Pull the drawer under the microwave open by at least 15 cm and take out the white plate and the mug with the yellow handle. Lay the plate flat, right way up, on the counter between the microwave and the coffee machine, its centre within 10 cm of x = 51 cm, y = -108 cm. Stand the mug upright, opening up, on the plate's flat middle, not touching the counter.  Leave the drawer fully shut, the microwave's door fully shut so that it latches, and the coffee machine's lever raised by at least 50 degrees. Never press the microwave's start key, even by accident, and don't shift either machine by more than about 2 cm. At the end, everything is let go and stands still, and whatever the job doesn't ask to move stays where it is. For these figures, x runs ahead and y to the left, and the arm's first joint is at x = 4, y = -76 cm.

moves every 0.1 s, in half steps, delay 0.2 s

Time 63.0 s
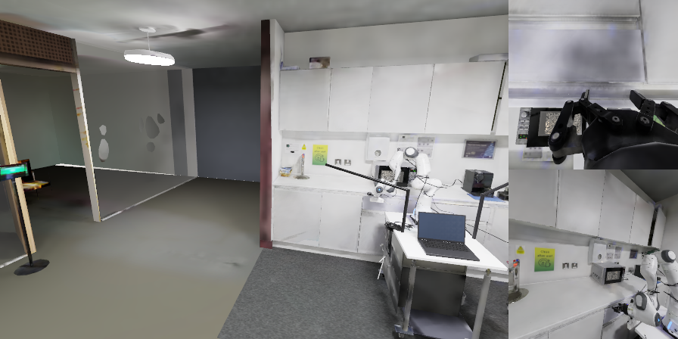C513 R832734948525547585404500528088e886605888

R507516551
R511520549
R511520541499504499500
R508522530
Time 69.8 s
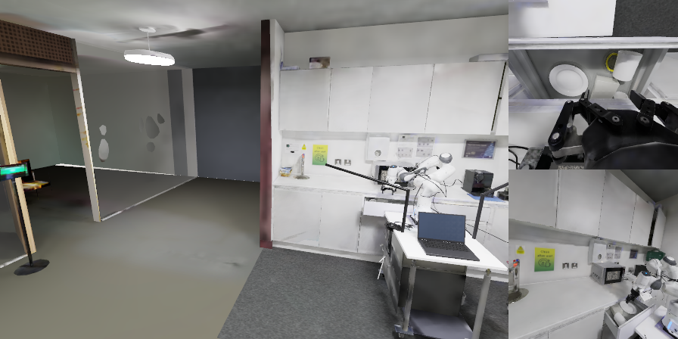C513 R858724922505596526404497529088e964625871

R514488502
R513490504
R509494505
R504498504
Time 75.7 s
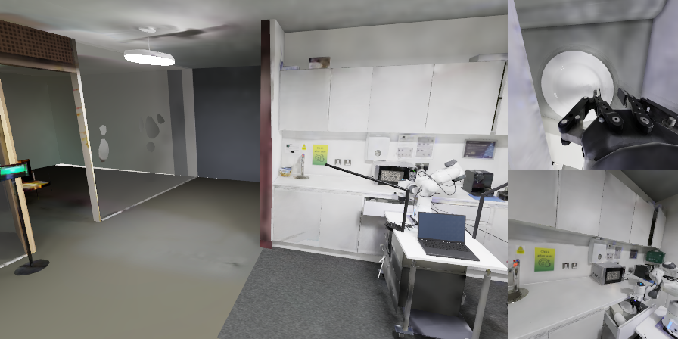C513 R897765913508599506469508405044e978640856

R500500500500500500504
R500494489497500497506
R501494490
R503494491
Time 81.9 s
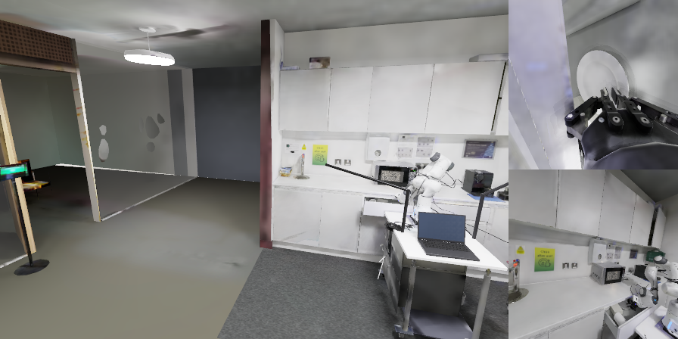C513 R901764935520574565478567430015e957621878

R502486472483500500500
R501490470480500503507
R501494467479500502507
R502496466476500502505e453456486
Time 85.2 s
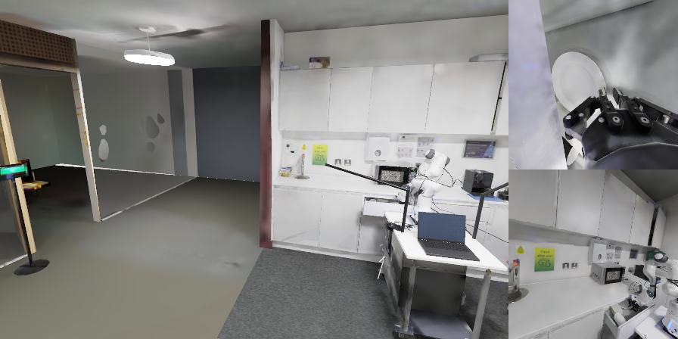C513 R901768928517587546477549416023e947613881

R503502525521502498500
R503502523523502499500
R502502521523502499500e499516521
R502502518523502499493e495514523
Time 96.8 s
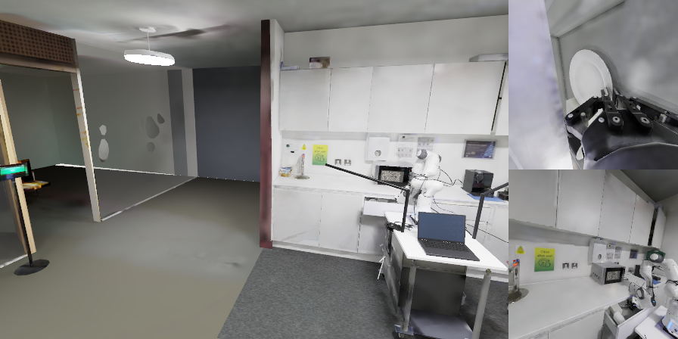C513 R902768937521573565478568430013e933612890

R487468449477504489490e431444459
R484466444477504486490
R481464438480506484490
R479464435481506482490
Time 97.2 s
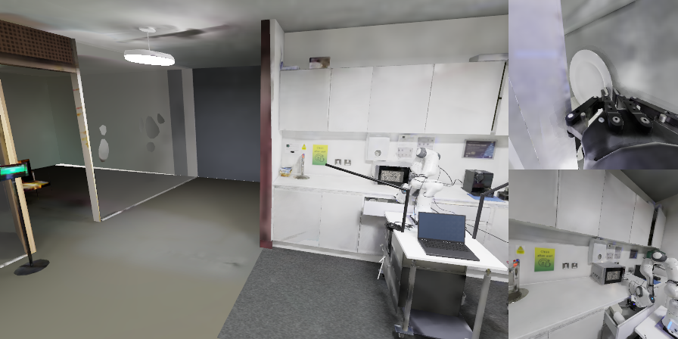C513 R900765934525578557477562425013e926606887

R479462438480506481490
R480460443481506479490
R479456452481506479490
R478454462480506478490
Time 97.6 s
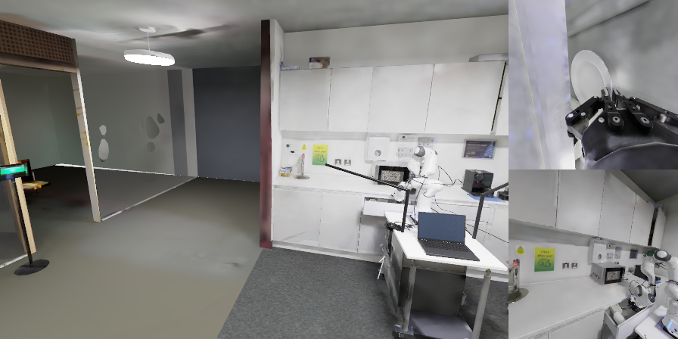C513 R895761928533581549476557421012e917601883

R478450471478506479490
R477448481478506479490
R477448484478504482490
R478450485478502485490
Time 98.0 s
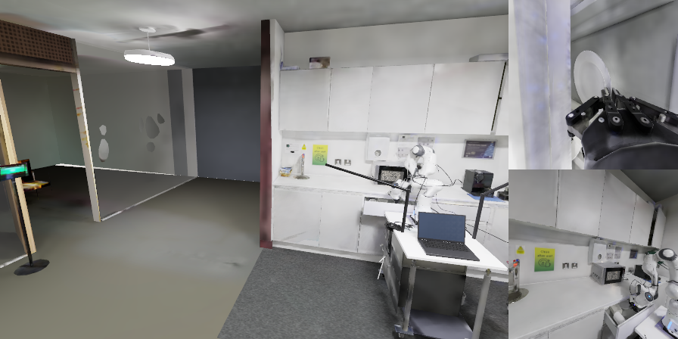C513 R890756923542583538475550417010e908597878

R481448479477498489490
R484448476476496494491
R487432471472496495491
R492418465466494495491
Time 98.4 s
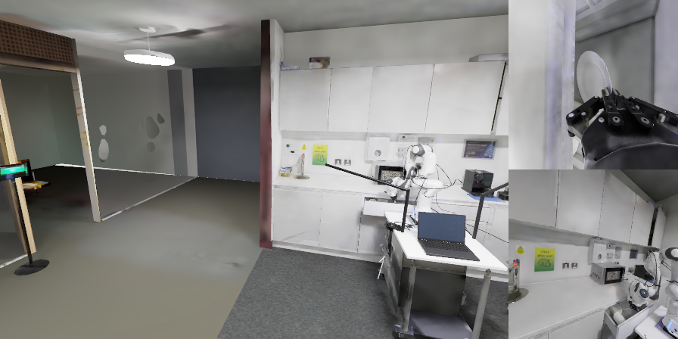C513 R884750921545585526473540412009e899593868

R503388465462492500491e399488261
R508358466459492505491e444496257
R516322471459494514492e489504250
R522292474459496519492e522512265
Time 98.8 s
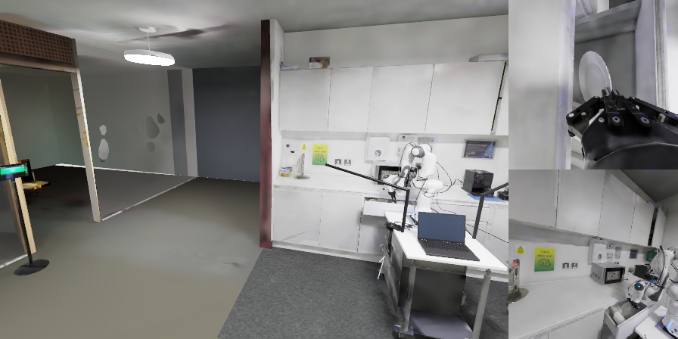C513 R881741917545589510472525407008e889590849

R523278467464496524495e542524278
R522278465474496525495
R529292461485496522495
R534308455493496519495
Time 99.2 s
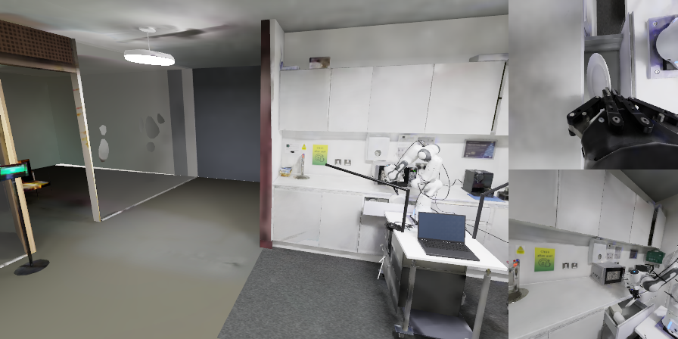C513 R884713916537593493469506405006e890591823

R547320465500502517495
R557328477507506515495e523550395
R581344502516518515495e509540423
R601358527524528512495
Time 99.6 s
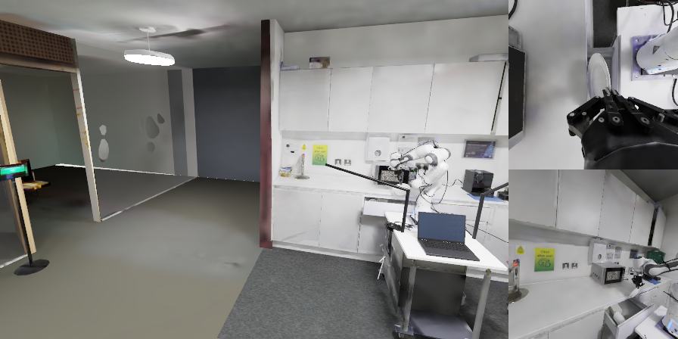C513 R889686914528596493467503406006e895597804

R634392542527540506495
R661420545527550501495
R677450546527556498495
R682468549528560496495
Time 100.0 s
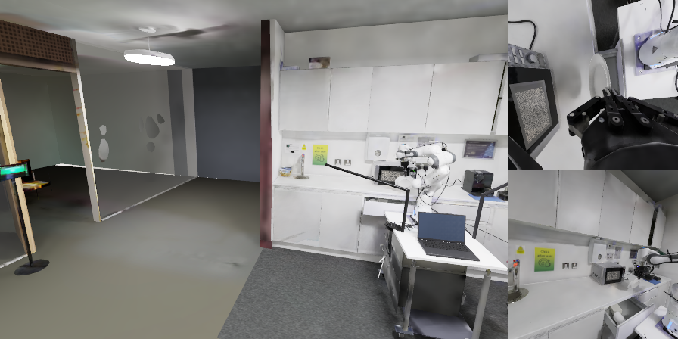C513 R904668919520598504451514414006e895601797

R684482545527560495495e474480542
R685492540524558492495e483472553
R686504533521554490495
R687514526517550488495
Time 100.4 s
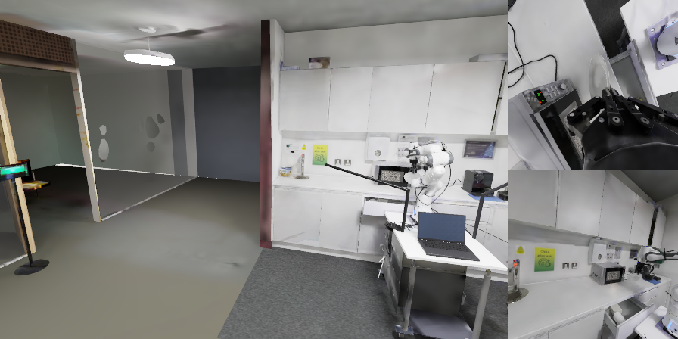C513 R930664927522597514428526435006e891599801

R689526513511546483495
R688534502507542481495
R688542496504538479495
R687546492504536479495
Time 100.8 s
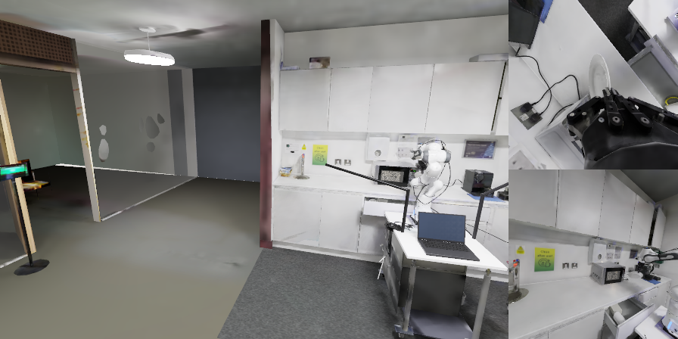C513 R957667930531594516417535457006e890595810

R686546489504536479495
R684546490502534480495
R664548490502530477495e551474603
R647550493502528477495
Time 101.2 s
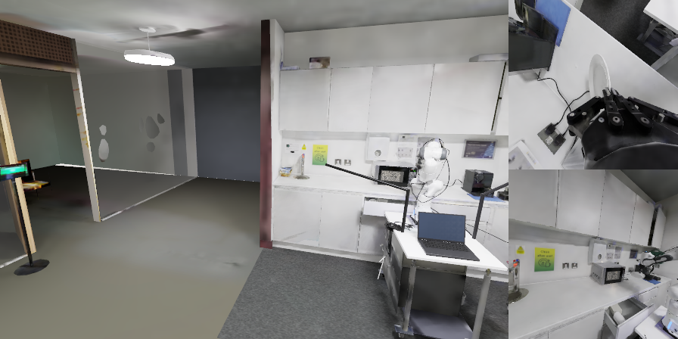C513 R983674928542589514414545475006e892591822

R600570496503520470495
R562588496505514463495
R521600495503508459495
R498582493503504470495
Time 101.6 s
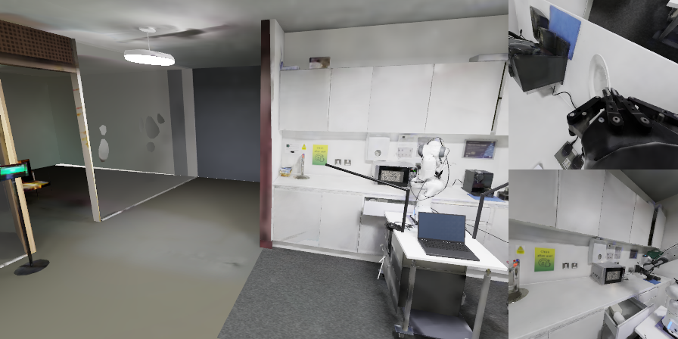C513 R999683927556582510419557486006e898588834

R484578491502502472495
R491548489502500477495
R494546489504500473495
R494550489503500470495
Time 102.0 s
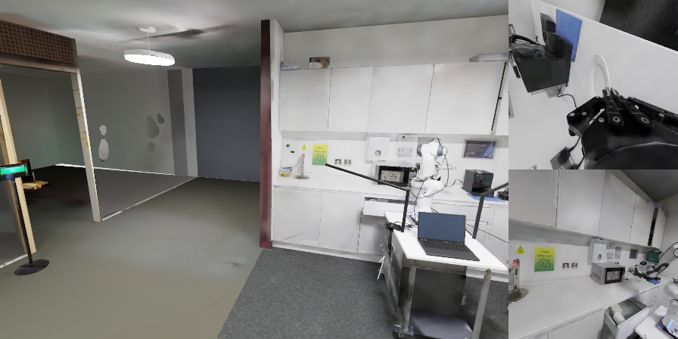C513 R998697928568572511429569489006e901588842

R495558487503502467495
R498562487503504465495
R503554489502502469495
R507544493501502473495
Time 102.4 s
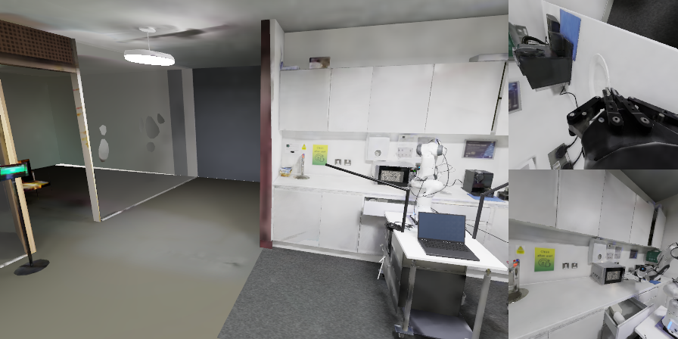C513 R995706927577563513438578490006e903588847

R510532496501502479495
R508530494500502483495
R507532493498500487495
R505534491497500489495
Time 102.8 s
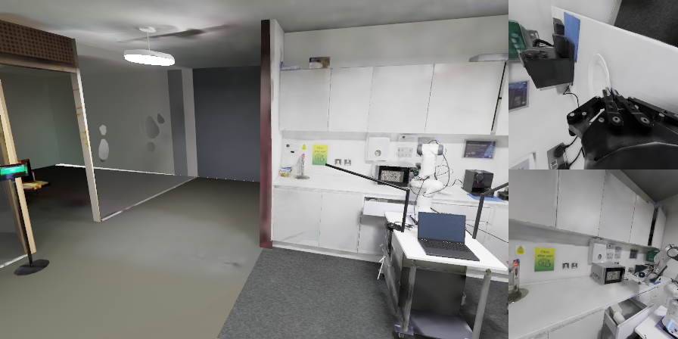C513 R995712927583555514446584493006e908589853

R503536491498500490495
R503538491497500492495
R501534490497500494495
R501530490
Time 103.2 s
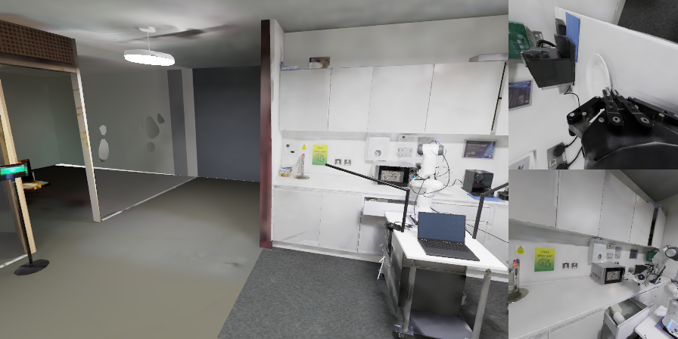C513 R996715927585551514450586493006e910589856

R498526490
R498524490
R498524490
R498524490
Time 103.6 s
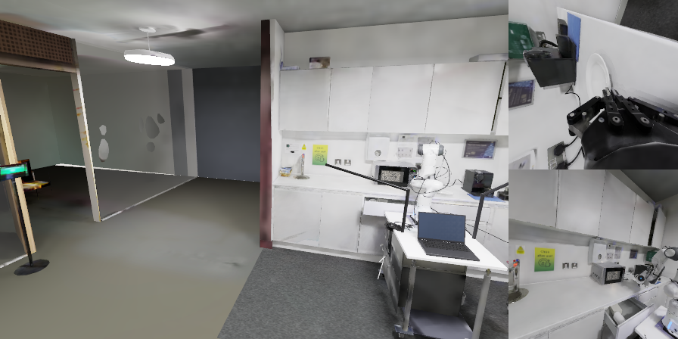C513 R996715927586549514451587494006e911590857

R498524490
R498522490
R500516489
R501508490
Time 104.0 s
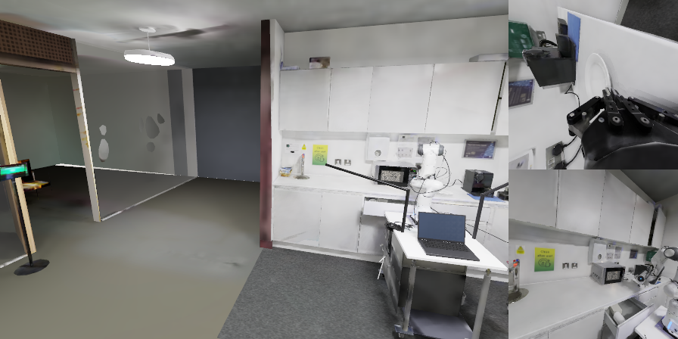C513 R996717927586549514452587492007e912590858

R501502493
R503498494
R503498494
R501498496
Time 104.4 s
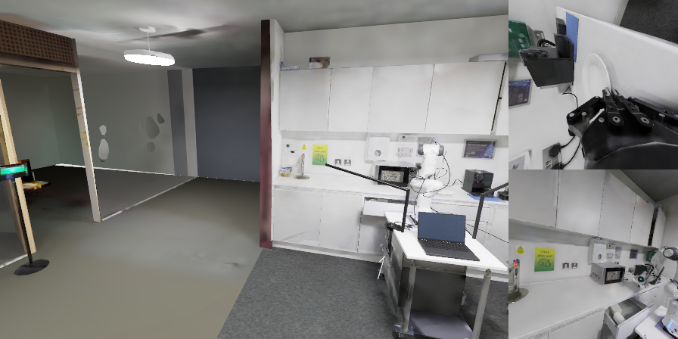C513 R996719926586550514451587491007e913590859

hold
hold
hold
hold
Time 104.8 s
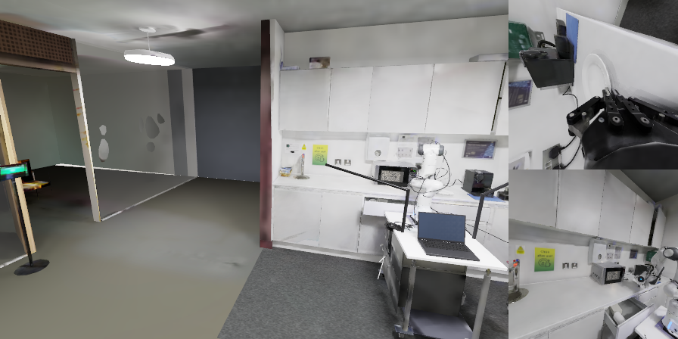C513 R996719926586550513451587492007e913590859

R497492500499500504515
R497488500499500507515
R497486500499500507515
R501482501497500503506
R487484499496498504500
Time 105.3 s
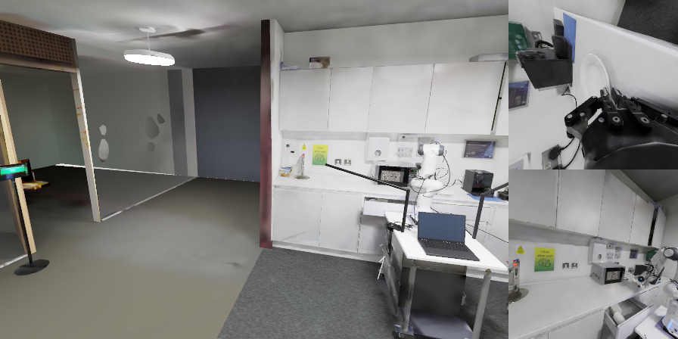C513 R996719926584552513449585493022e913590858

R474480498494498506500
R467466497493498516500
R464450494492498523500
R462432497492498528500
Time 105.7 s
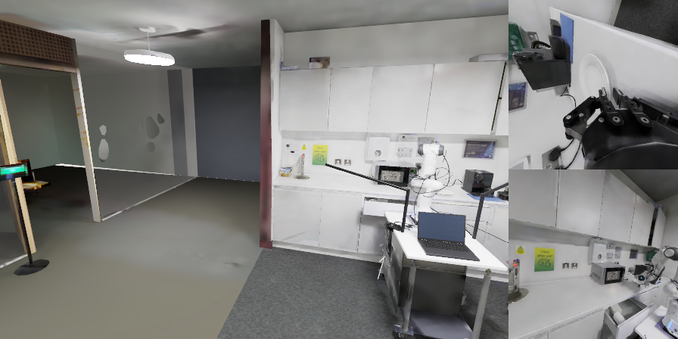C513 R993719926582556513444583493022e911590856

R465416497494498530500
R439416509499504527500
R411424518503510525500
R371436529508516527500
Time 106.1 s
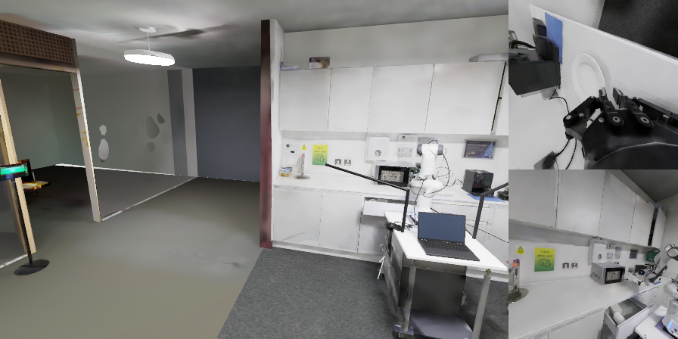C513 R987714926569572509428569494022e904588849

R338444537509520528500
R323452533508520530540
R317456527505522530540
R314464519504518531540
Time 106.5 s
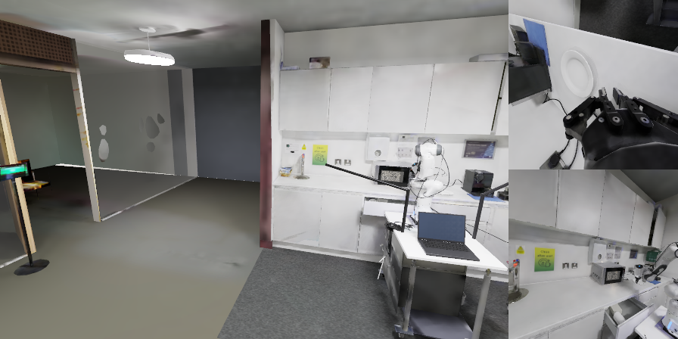C513 R967708933556583508417555508025e895588841

R309472515502516532540
R304478512502514532540
R302482511501512534533
R299484511501510534524
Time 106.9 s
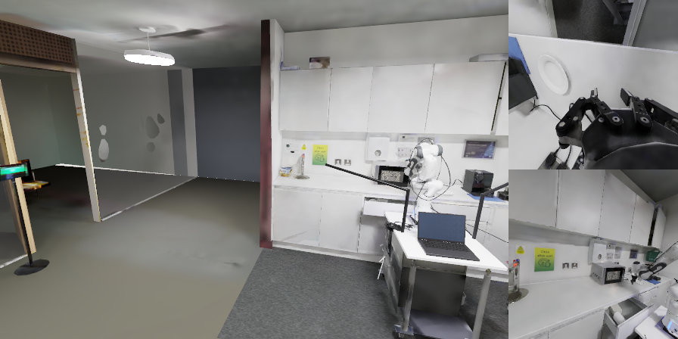C513 R939706938540591507410538520064e892589833

R297486511501510534514
R294490505499510533500
R292492498498510531500
R293500488498510528500
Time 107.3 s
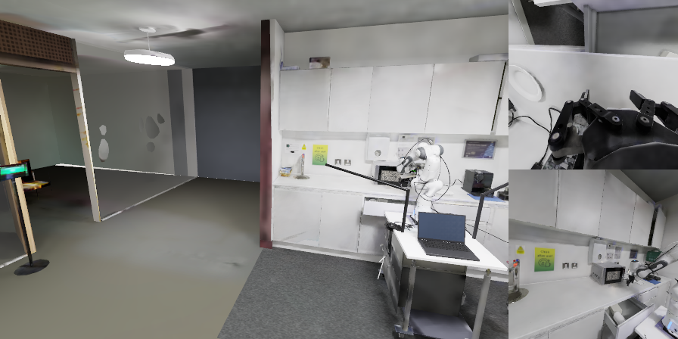C513 R911706941524597509406520528088e892589830

R296508480498508528500
R300518467496506524500
R304524460498504523500
R308530453498504520500e510496518
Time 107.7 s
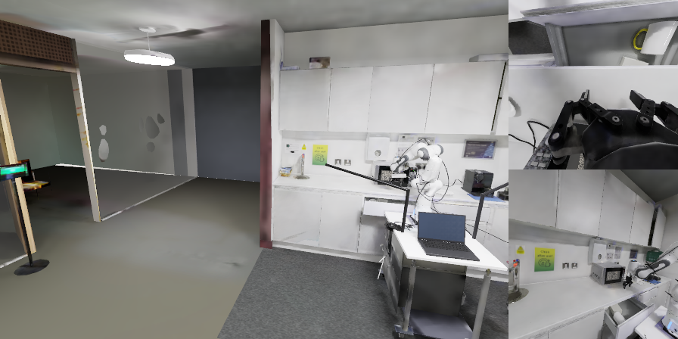C513 R883708940511599511406507534088e892589829

R310534447498502520500e506496525
R323546442498502517500
R337556442499502516500
R371576447500500508500
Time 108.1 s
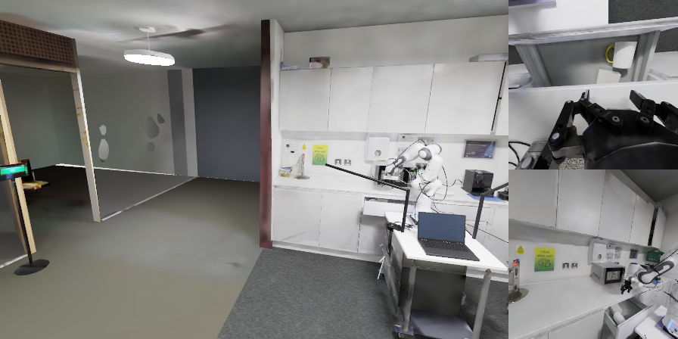C513 R857713934502599512407497537088e892589832

R398594450503498506500
R427612458504498501500
R448622465506496497500
R464622474507496496500
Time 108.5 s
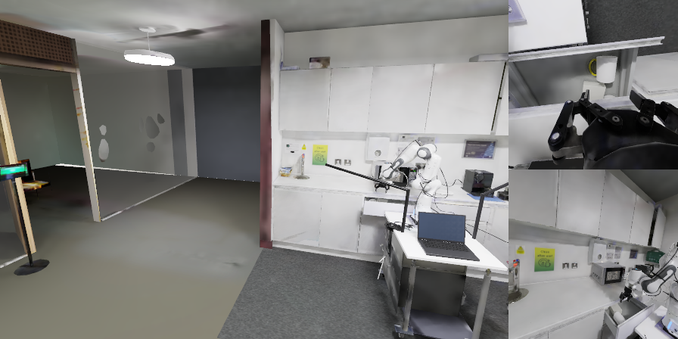C513 R841725928498599516408492539088e890589842

R468618481507498496500
R473610488507498496500e520542679
R474608495508498497500e512552671
R477600503508498497500e503556651
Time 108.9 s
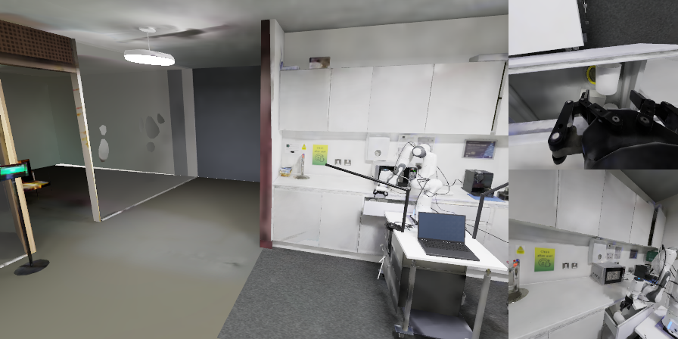C513 R839739925501598521408493538088e890591859

R482594508507498496500e494556632
R485572507506498494500
R485544513504498493500
R488518519507498493500
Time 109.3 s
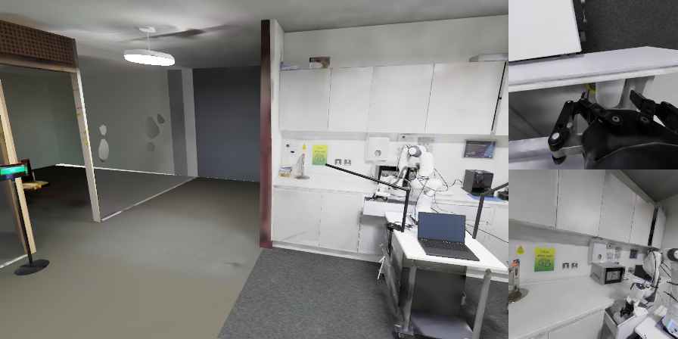C513 R837751923500598522408491539088e891596875

R492502523508496491500
R498496520510494490500
R502496518510494490500
R500496514507496493500
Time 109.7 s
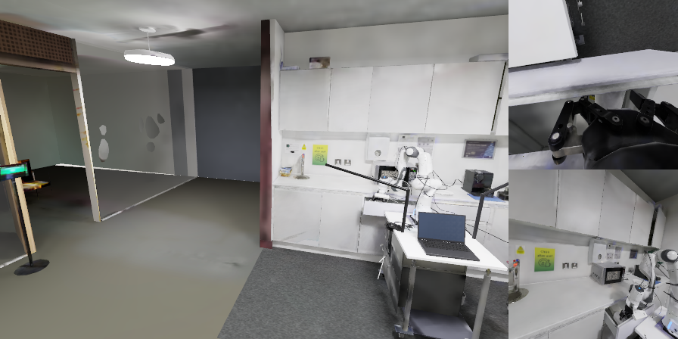C513 R836754923500598522409491540088e891599880

R500496508504498496500
R503496506
R503498503
R504498501
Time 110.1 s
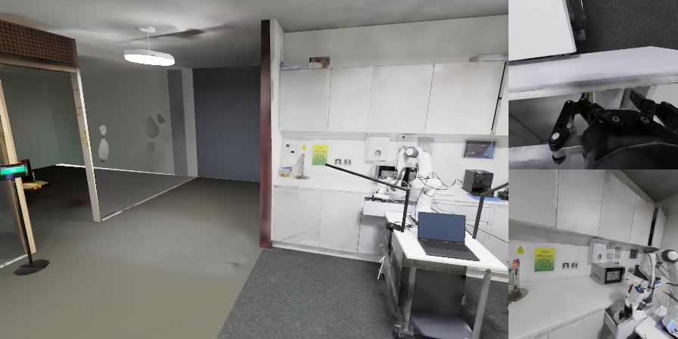C513 R835754925503597524408493538088e890599880

R503498500
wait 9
R500520503500498503500
R499540510503498506500
R498556514502500507500
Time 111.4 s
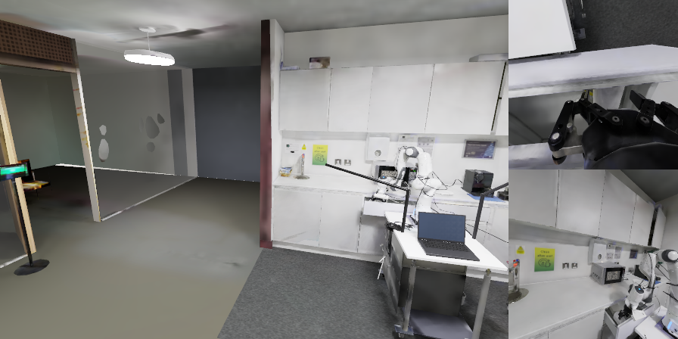C513 R836754926503597525407493537088e890600881

R489566514499502507500
R482570513496502507500
R479570513496504507500
R482558508494504506500
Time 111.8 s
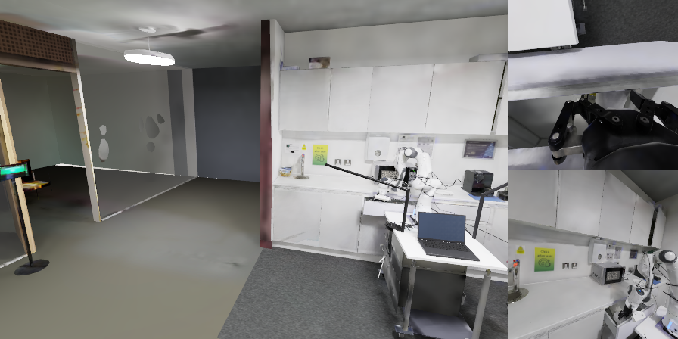C513 R838758928502596528407491535088e889602885

R487548502494504503500
R492536500496504502500
R490526502
R490518504
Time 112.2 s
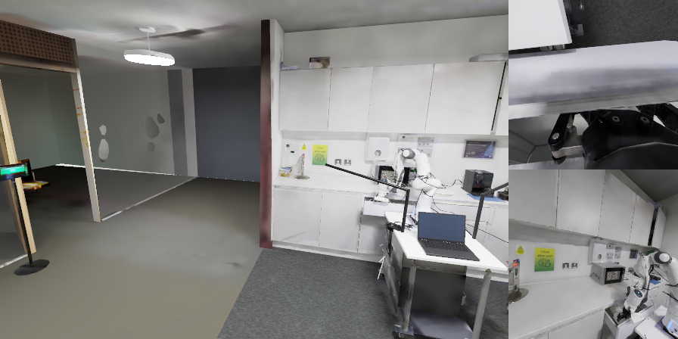C513 R837763928500596526407491536088e889606890

R490516504
R492516503
R493512502
R496508502
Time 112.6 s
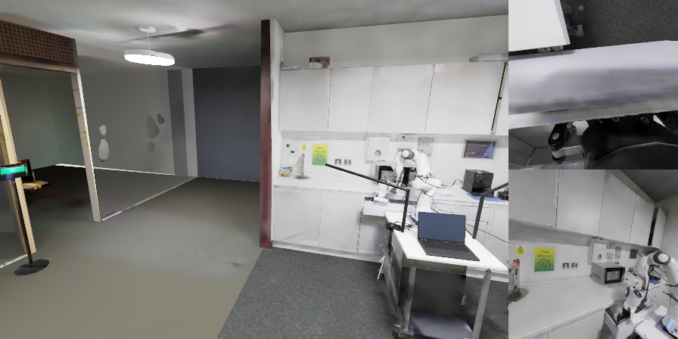C513 R836765929500596527407490537088e888607892

hold
hold
hold
R501496499
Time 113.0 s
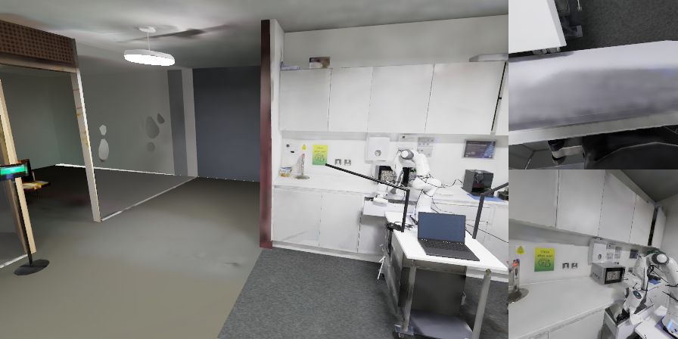C513 R835766929500597526408490537088e888608893

R501496499
R501496499
R501496499
R501496499
R501496499
R501496499
R501496499
R501496499
R501496499
R501496499
R501496499
R501496499
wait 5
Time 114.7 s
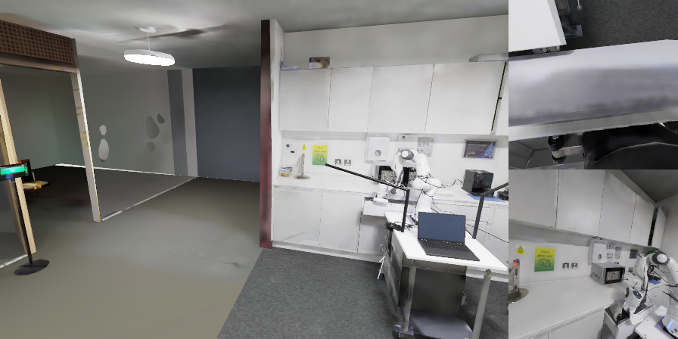C513 R836766929500596527408490537088e888608893

hold
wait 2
R499502499499500501460
R499502499499500501460
R499502499499500501460
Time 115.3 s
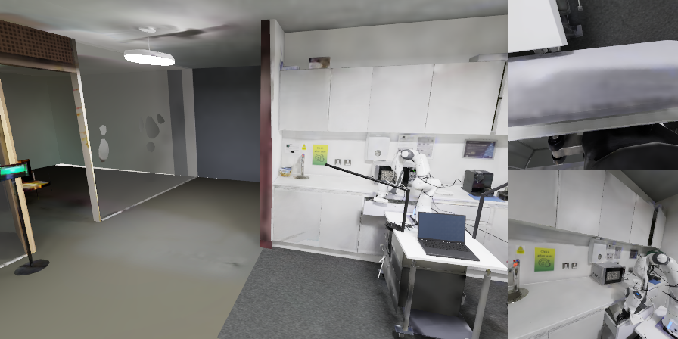C513 R836766929500596527408490537085e888608892

R497502500499500501460
R497502500499500501460
R497502500499500501460
R499502501
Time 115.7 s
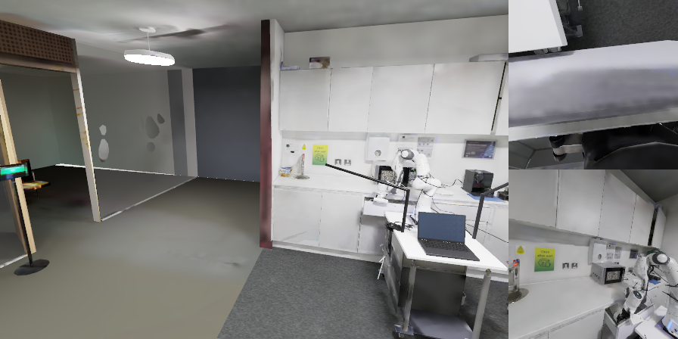C513 R836766929500596526408490537082e888608892

R499502501
R500502500
R501502501
R501482501
R501462501
R503442503
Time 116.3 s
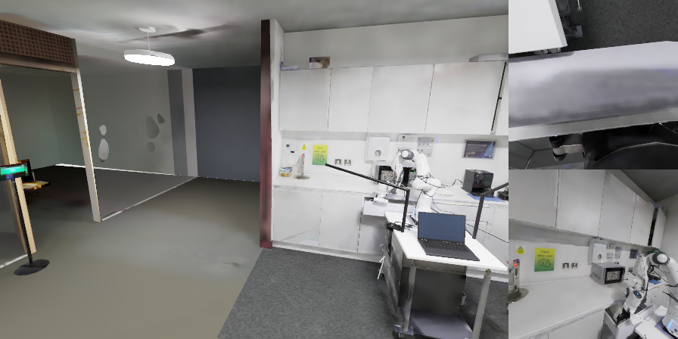C513 R835765928500597526408490537082e888608892

R504424504
R507402504
R511388503504496496490
R516374501506496494490
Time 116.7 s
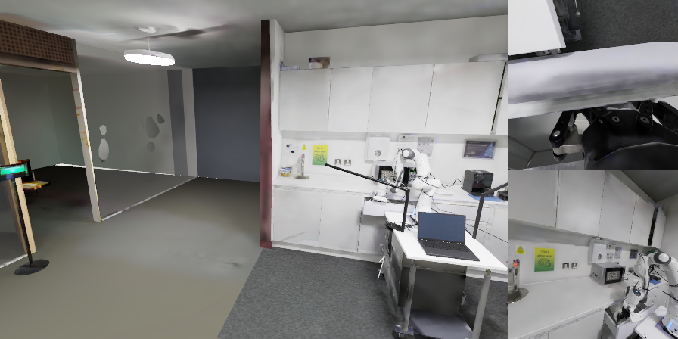C513 R834760929498597524408489539082e890604887

R521364498506496494490
R525348497507496493490
R530336495508496491490
R538326495507494490490e490450237
